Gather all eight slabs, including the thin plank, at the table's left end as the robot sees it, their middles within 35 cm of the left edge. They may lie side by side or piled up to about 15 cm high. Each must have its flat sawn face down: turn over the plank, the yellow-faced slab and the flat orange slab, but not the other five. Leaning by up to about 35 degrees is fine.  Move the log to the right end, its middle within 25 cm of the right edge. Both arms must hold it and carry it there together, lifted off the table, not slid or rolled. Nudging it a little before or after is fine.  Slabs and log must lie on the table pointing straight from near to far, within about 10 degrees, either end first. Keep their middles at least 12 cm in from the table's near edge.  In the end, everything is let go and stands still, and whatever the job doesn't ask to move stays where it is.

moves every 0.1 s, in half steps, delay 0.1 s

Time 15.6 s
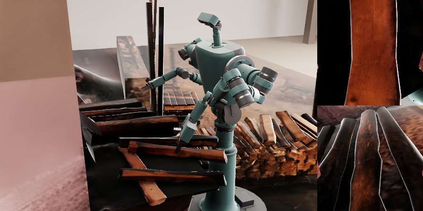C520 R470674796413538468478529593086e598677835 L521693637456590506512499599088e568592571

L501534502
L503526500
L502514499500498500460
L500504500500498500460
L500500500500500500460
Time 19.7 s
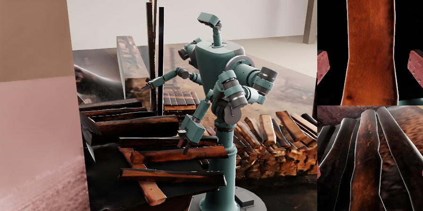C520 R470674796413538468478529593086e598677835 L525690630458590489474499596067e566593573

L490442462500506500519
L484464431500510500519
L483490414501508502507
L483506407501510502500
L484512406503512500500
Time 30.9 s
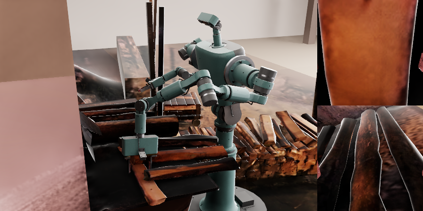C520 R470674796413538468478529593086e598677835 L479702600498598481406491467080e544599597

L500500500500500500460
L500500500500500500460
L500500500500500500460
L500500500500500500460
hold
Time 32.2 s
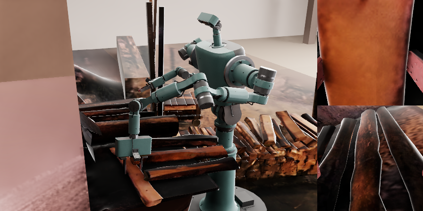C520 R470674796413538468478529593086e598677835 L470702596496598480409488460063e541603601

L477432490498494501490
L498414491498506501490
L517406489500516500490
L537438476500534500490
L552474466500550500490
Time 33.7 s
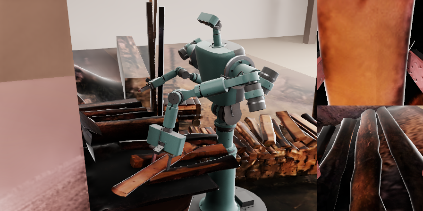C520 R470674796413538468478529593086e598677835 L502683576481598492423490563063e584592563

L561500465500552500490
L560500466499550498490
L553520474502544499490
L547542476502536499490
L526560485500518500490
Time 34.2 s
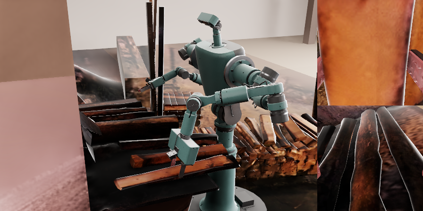C520 R470674796413538468478529593086e598677835 L518685567480598501461491592063e602600556

L506570495
L501558502
L501544502
L500530500
L500522500
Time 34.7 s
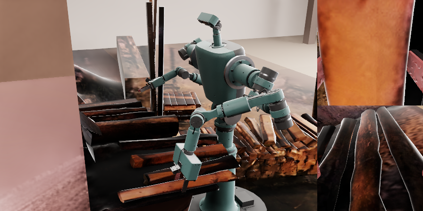C520 R470674796413538468478529593086e598677835 L520700566481598503465491593063e603605555

L500510500
hold
hold
hold
L499500498500500500514
L500500500500502500514
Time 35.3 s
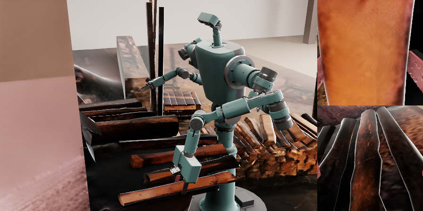C520 R470674796413538468478529593086e598677835 L520702566481598502465491593064e602606555

L500500500500500500510
hold
hold
hold
L502460496
L502420493
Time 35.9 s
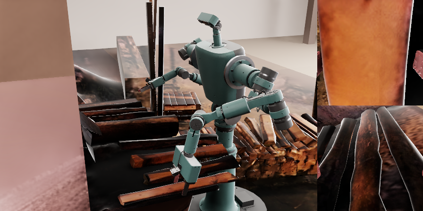C520 R470674796413538468478529593086e598677835 L520700566481598502465491593077e604606555

L502406493497502505500
L506408495495506509500
L519440505484514525500
L530468512475522540500
L534486511472524545500
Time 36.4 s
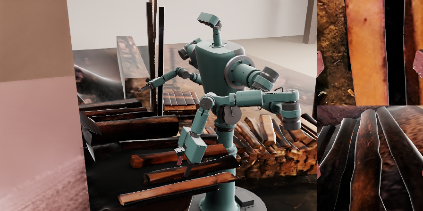C520 R470674796413538468478529593086e598677835 L523681566467594496475496597077e618607555

L536492510473524547500
L538496513475524545500
L538498516473524544500
L540500515472522542500
L541500516473522544500
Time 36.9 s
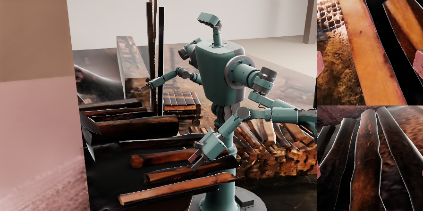C520 R470674796413538468478529593086e598677835 L532678570428568486497516599077e656629568

L545498518471524541500
L552496520468524540500
L567496521463520534500
L578498528457518529500
L589496529450514524500
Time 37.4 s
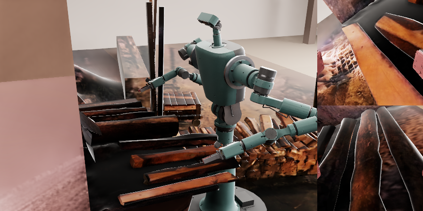C520 R470674796413538468478529593086e598677835 L546676577406533490508549587077e684639601

L599498532448510518500
L603498534447508514500
L603498534447508514500
L597508533446504512492
L592516532445498511492e477522635
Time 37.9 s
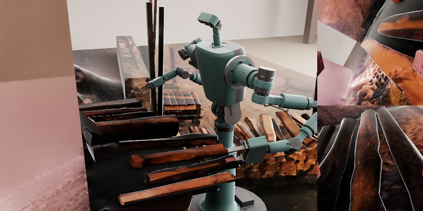C520 R470674796413538468478529593086e598677835 L572676586401512489505586550075e692639640

L577540523447486504500e455538640
L563560519449476500500
L546572513459472499500
L529578508467474500500
L507574502482486499500
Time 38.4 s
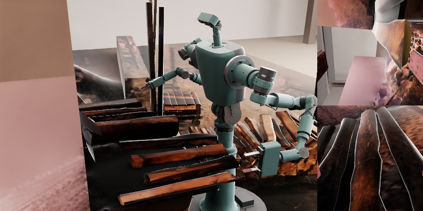C520 R470674796413538468478529593086e598677835 L590690592405502470501600505070e680648671

L489568496496494501500
L490536497
L496506498
hold
hold
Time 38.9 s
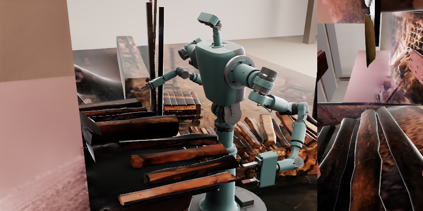C520 R470674796413538468478529593086e598677835 L589701592406500465500600500070e673657674

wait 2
L478500492
L454500483
L451500483
L456500483
L456500483
L458500485
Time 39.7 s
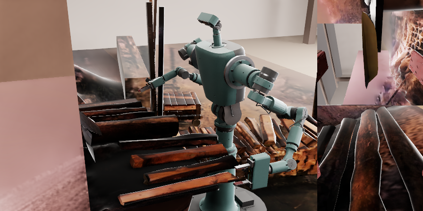C520 R470674796413538468478529593086e598677835 L579701588406500465500600500070e671662671

L456498483
L456498483
L475500491500500500460
L493500498500500500460
L500500500500500500460
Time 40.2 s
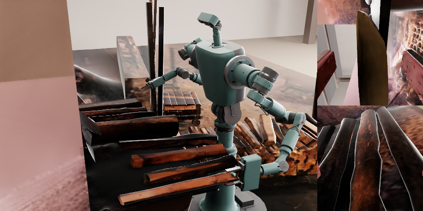C520 R470674796413538468478529593086e598677835 L570701584406500465500600500046e668667667

L500500500500500500463
L500500500500500500476
L500500500500500500484
L500500500500500500484
L500500500500500500484
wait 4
L500490500502500499490
L500480500503500495490
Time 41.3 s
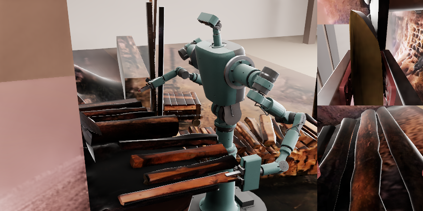C520 R470674796413538468478529593086e598677835 L570701584406501465501600500017e669666667

L500460500519500495490
L500446500534498498490
L500438503539498497490
L500434503539498497490
L500444503547494504490
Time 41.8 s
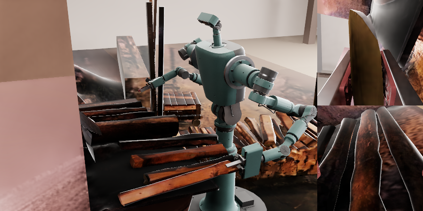C520 R470674796413538468478529593086e598677835 L569688584407512465503597526017e680656663

L500460503559492510490
L498478501562490517490
L497490502564490523490
L496496501564490526490
L496498501564488526490
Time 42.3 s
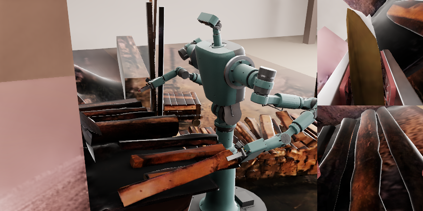C520 R470674796413538468478529593086e598677835 L569679584408517465485566573017e689645655

L496500501564490526490
L494500499563490525490
L493500501563490525490
L494500502565490525490
L494500502565490525490
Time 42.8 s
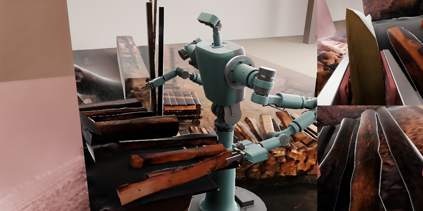C520 R470674796413538468478529593086e598677835 L567679584407515465466506594017e690644650

L494500502564490523490
L494500499566490522490
L494500499566490522490
L496500501566490522490
L496500501566490522490
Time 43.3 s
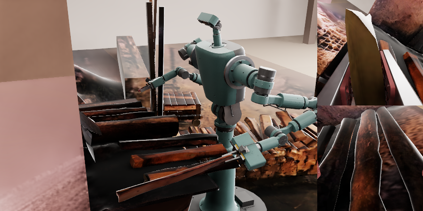C520 R470674796413538468478529593086e598677835 L566679584408516465463443573016e692643645

L496502501565490520490
L496504501565488520490
L496520501557490524490
L497538500547492524490
L498552501537494527490
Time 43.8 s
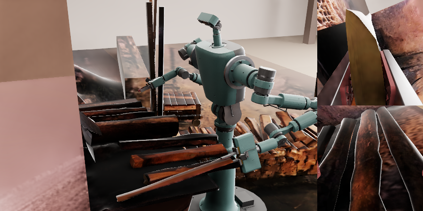C520 R470674796413538468478529593086e598677835 L565682584408516465475406524017e692643640

L498562501529496528490
L496560501524498524490e481538446
L498558501520500522490e476542460
L498540501508500517490
L497528500498500507490
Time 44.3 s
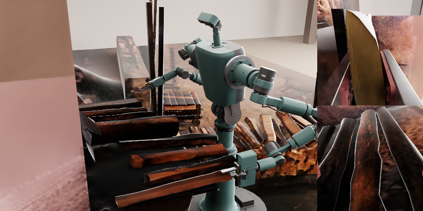C520 R470674796413538468478529593086e598677835 L565698584407503465497400499017e689650626

L497510500497500502540
L500502500500500500540
L500500500500500500540
L500500500500500500525
L500500500500500500507
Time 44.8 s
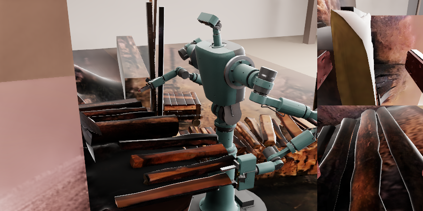C520 R470674796413538468478529593086e598677835 L565700584406500465499400500065e687653625

hold
hold
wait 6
L540500515
L579500529
L590502533
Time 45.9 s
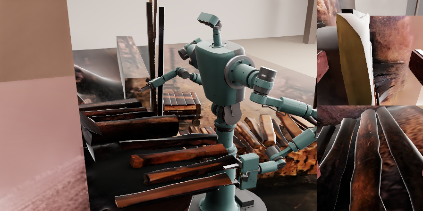C520 R470674796413538468478529593086e598677835 L570700586407500464500400500069e689649625

L591502535
L594502535
L593502534
L591500535
L591500538
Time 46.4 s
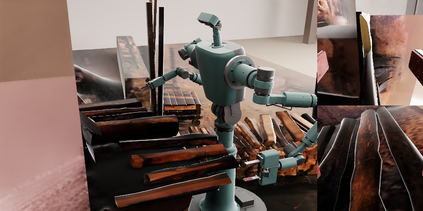C520 R470674796413538468478529593086e598677835 L594700595406500465500400500069e695635628

L561500554
L527498570
L498498575
L480498575500496500500
L474498574
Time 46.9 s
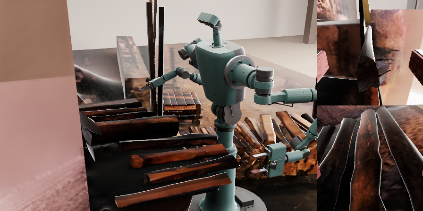C520 R470674796413538468478529593086e598677835 L604700612406501465499400500069e697630636

L473498575
L485500542
L496500508
hold
hold
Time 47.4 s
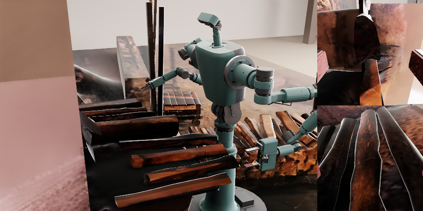C520 R470674796413538468478529593086e598677835 L600700624407501463499400500069e696632644

hold
L475500491
L454500483
L452498482
L455500482
L455500482
L458500482
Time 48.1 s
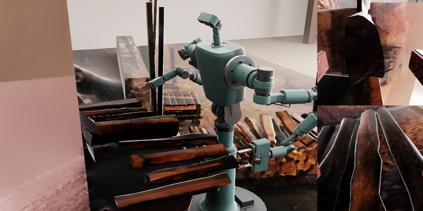C520 R470674796413538468478529593086e598677835 L589699619407501464499400500069e695637644

L458500482
L458500485
L475498491500498500460
L495498497500498500460
L499500498500500500460
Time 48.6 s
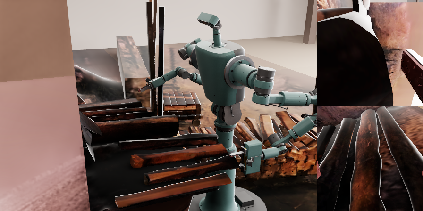C520 R470674796413538468478529593086e598677835 L580699616407500463500400500046e693642645

L500502500500500500464
L500500500500500500474
L500498500500500500474
L500500500500500500474
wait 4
L500490500500500497490
L500480500501500494490
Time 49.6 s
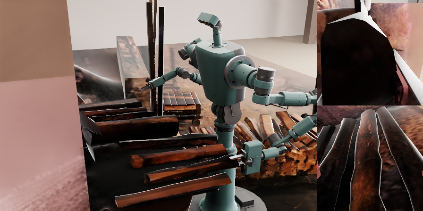C520 R470674796413538468478529593086e598677835 L580699616407501463499400500027e693640646

L500464500488502484490
L497448500476502476490
L496446498472504471490
L495444497474504470490
L492448493461506470490
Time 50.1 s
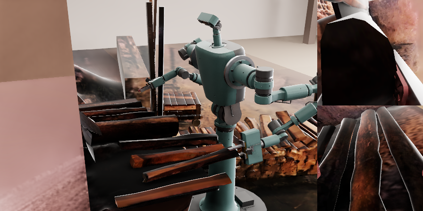C520 R470674796413538468478529593086e598677835 L578687615407512464481403517027e696627653

L491458492447510468490
L488478491441510470490
L485492491436512474490
L481498489434512478490
L480500488434512478490
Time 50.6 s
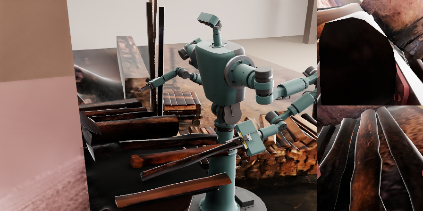C520 R470674796413538468478529593086e598677835 L574679613408517464462434565027e693621665

L477500487436512477490
L476500486434512478490
L476498486434512478490
L476498486436512477490
L476498486436512477490
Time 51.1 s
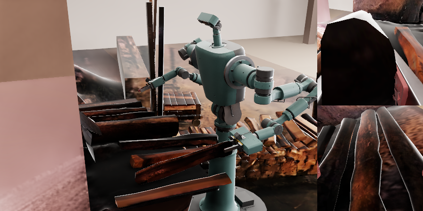C520 R470674796413538468478529593086e598677835 L569680610408517465464494593027e688632672

L476498486436512477490
L477498487436510477490
L479498489435510475490e479536512
L479500489436512474490
L480500488436512474490
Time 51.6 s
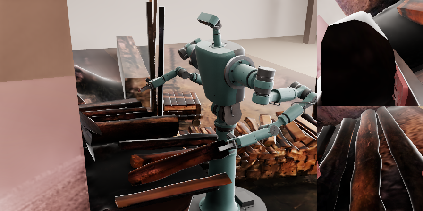C520 R470674796413538468478529593086e598677835 L563680607408517465480557580027e683641675

L481500489436512474490
L484504492436514474490
L487520493442512482490
L489534493447508488490
L492548493453506499490e419552562
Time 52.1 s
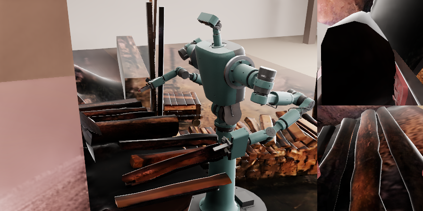C520 R470674796413538468478529593086e598677835 L558683605407517466505594535027e677650676

L493558495460504504490e410556553
L495554494467500506490
L496552495472500507490
L499538498485500507490
L498520497495500507490
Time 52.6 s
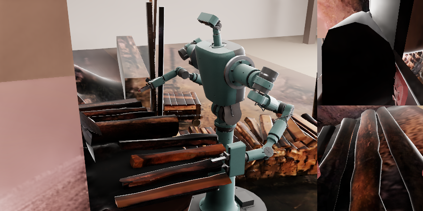C520 R470674796413538468478529593086e598677835 L558697604406504466503600502027e660662685

L499510498498500504540
L500502500500500503540
L500500500500500500534
L500502500500500500516
hold
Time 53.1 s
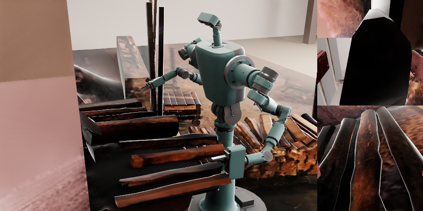C520 R470674796413538468478529593086e598677835 L557699604406500466500600500068e658663685

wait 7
L545498515
L589500532
L607504538
L607502538
L605502537
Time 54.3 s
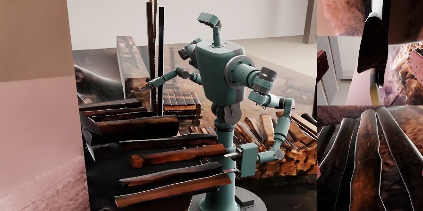C520 R470674796413538468478529593086e598677835 L575699610406499466499600500069e662654690

L605500537
L598500547
L589500558
L539498572502504499500
L494496583e485462532
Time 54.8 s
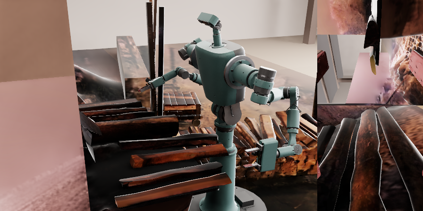C520 R470674796413538468478529593086e598677835 L599699624406500466500600500069e666642694

L476496585500504500500
L472496588500506500500
L471494586500506500500
L470494585502506499500
L483498549
